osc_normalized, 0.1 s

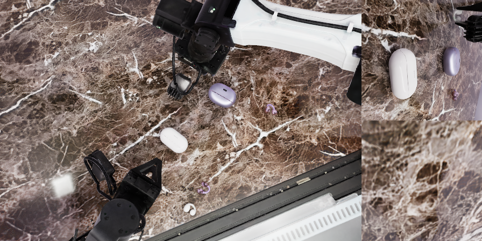R 367 -43 26, 9 7 -99, 79 60 12, 26. L 174 127 94, 51 -64 -57, 28 -51 81, 24. Camera 124 88 753, 17 -7 -98, -38 -93 0

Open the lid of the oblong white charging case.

[-0.053, 0.053, 0.034, 0.095, 0.054, 0.009, 0.55, 0.002, -0.052, 0.033, -0.039, -0.028, -0.017, 0.52]
